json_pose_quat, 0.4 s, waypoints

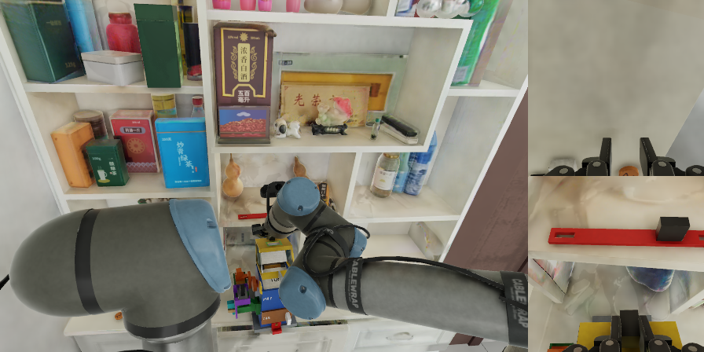R 524 14 266, 58 6 -81, 10 -99 0, 17. L 497 360 34, -14 36 -92, -97 -23 6, 27. Camera -95 108 817, 86 -9 -50, -8 -100 3
{"right": {"position": [0.524, 0.014, 0.266], "rotation": [0.017, -0.950, -0.049, -0.308], "gripper": 0.017}, "left": {"position": [0.497, 0.360, 0.034], "rotation": [0.098, -0.765, 0.613, 0.172], "gripper": 0.027}}

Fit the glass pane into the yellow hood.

{"right": {"gripper": 0.000}, "left": {"position": [0.545, 0.421, 0.044], "rotation": [0.192, -0.747, 0.591, 0.235], "gripper": 0.028}}
